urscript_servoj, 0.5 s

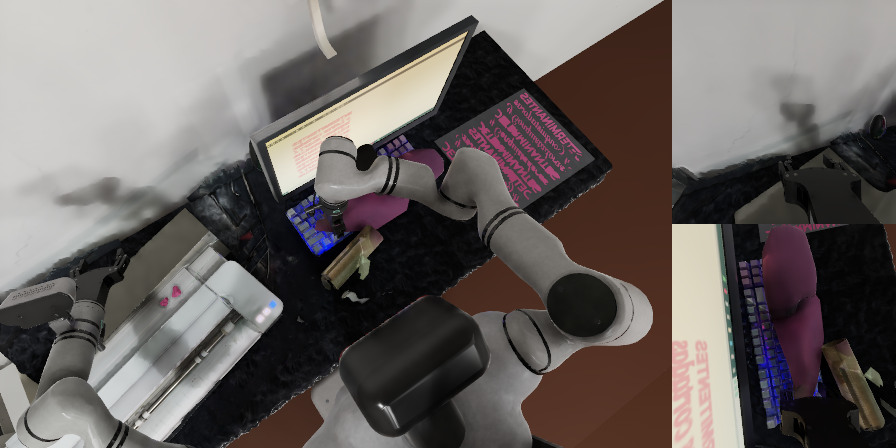R joints 64 106 -107 -70 -132 -102 326, 369 -101 55, 6 0 -100, -99 14 -5, 52. L joints -24 -106 53 92 137 77 -151, 512 330 170, 78 -20 -60, -27 -96 -3, 64. Camera 127 49 934, 25 -17 -95, -55 -83 0
servoj([1.1139, 1.8557, -1.8629, -1.2168, -2.3026, -1.7774, 5.6955]) # right
rq_move(48) # right
servoj([-0.4194, -1.8504, 0.9273, 1.6131, 2.3918, 1.3508, -2.6345]) # left
rq_move(0) # left

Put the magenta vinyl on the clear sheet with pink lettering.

servoj([1.1019, 1.7140, -1.7679, -1.3842, -2.1996, -1.9600, 5.6995]) # right
rq_move(209) # right
